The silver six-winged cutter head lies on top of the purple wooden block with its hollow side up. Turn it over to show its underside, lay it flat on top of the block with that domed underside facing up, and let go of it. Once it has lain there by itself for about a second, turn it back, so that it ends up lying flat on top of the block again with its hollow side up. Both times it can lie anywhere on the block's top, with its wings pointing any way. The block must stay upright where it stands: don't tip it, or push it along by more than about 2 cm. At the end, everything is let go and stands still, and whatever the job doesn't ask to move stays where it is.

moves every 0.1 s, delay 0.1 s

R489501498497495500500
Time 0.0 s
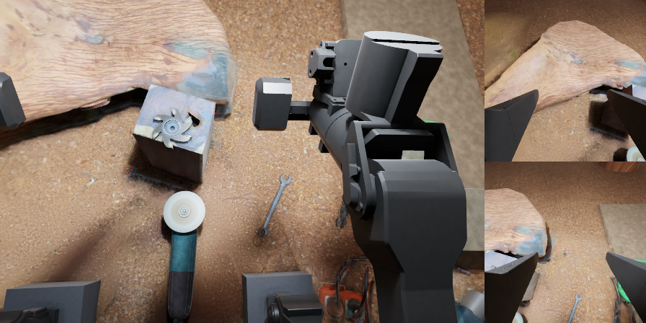C573 R534597310498565576600500503087 L417600304498568573600499504086

R479501497494490500500
R460505494488480498500
R446508492485473497500
R440514490484470495500
R441519490484471493500
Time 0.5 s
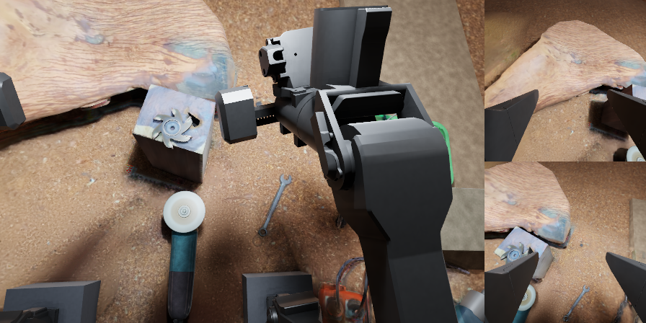C573 R516600307479577560595500532086 L417600304498568573600499504086

R443524491485472492500
R445527491486473491500
R451528492489475491500
R456528493491478491500
R470521495494485493500
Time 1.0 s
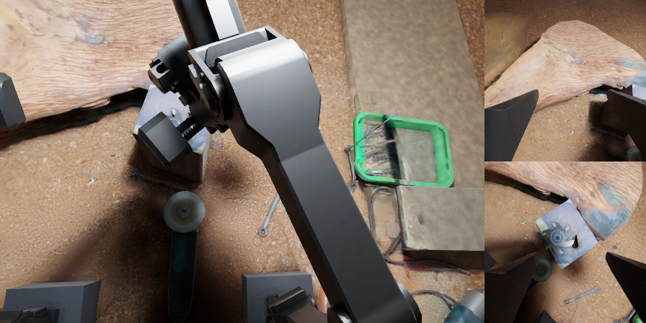C573 R488613302471592528570500572086 L417600304498568573600499504086

R482512497496491496500
R493504500499496498500
R498502500
hold
hold
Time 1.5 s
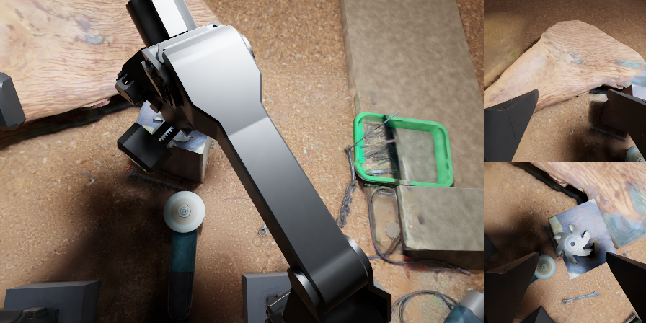C573 R481618300474594520560500580086 L417600304498568573600499504086

hold
hold
R500507502499501499500
R499515503498500497500
R498526506497500496500
R497532506497500496500
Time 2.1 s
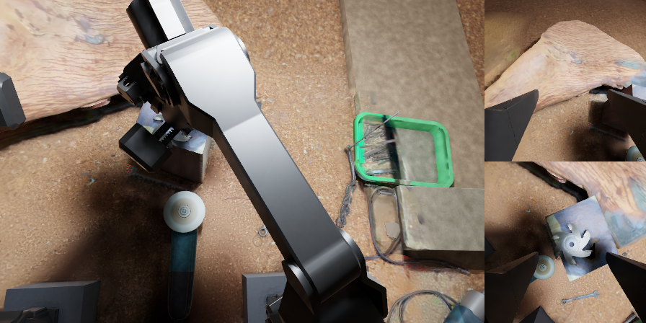C573 R481622302476595518561500579086 L417600304498568573600499504086

R496529505497501498500
R496523504
R498514503
R499508501
R499503500
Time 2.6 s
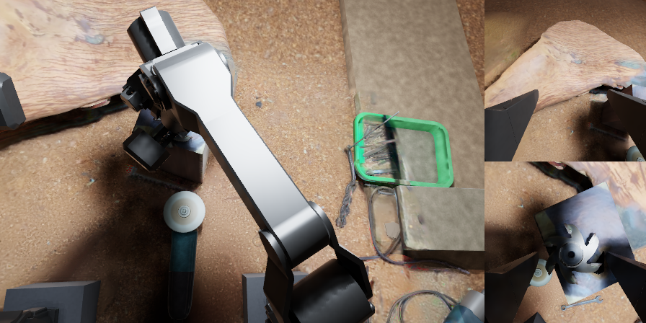C573 R480633304479596516561500579086 L417600304498568573600499504086

hold
hold
hold
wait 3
R500500500500500500460
R500499500501499500460
